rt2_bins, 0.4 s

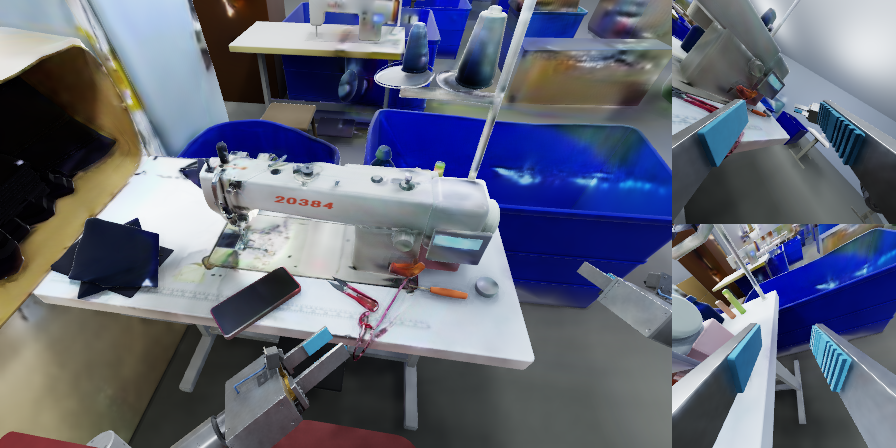R 448 -400 118, 90 16 -41, -1 -92 -39, 44. L 261 51 110, 68 -72 17, -62 -42 66, 65. Base. Head 9 46. Camera 56 10 586, 69 10 -71, 15 -99 0

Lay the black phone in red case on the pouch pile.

0 128 128 128 128 128 128 102 137 172 89 102 177 128 33 128 128 128 128 128
